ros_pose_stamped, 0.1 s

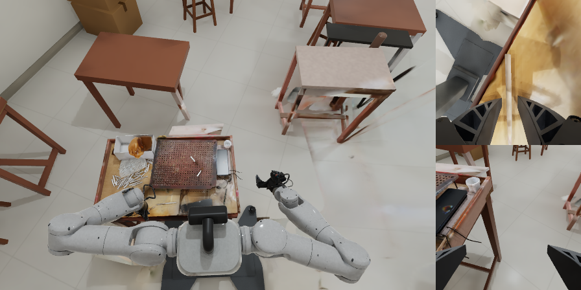R 356 -309 145, 78 22 -59, 26 -97 -2, 89. L 212 367 13, 0 0 -100, 87 49 0, 28. Camera -82 -21 1334, 47 -2 -88, -4 -100 1
right_pose: {position: {x: 0.3556, y: -0.3092, z: 0.1455}, orientation: {x: -0.885, y: -0.110, z: -0.446, w: 0.069}}
right_gripper: {position: 0.0893}
left_pose: {position: {x: 0.2123, y: 0.3669, z: 0.0126}, orientation: {x: -0.504, y: -0.864, z: 0.000, w: 0.000}}
left_gripper: {position: 0.0281}

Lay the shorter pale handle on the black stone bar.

left_pose: {position: {x: 0.2122, y: 0.3669, z: 0.0125}, orientation: {x: -0.504, y: -0.864, z: 0.000, w: -0.001}}
left_gripper: {position: 0.0000}
